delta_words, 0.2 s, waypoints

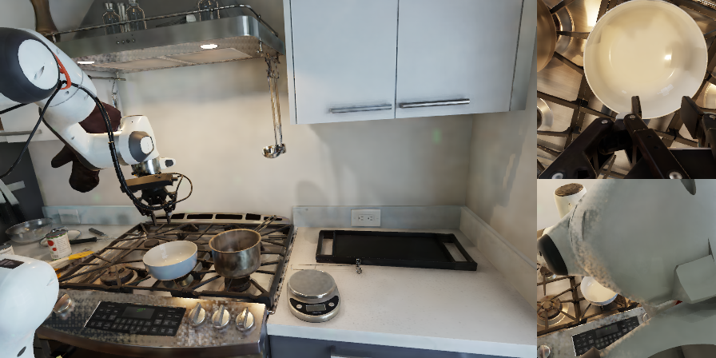R -385 359 933, 6 100 6, -99 7 -12, 43. Camera 587, -2 25 97, 100 8 0

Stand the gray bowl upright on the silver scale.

R left 84 up 6 near 28 tipnear 2 ccw 9 tipright 4
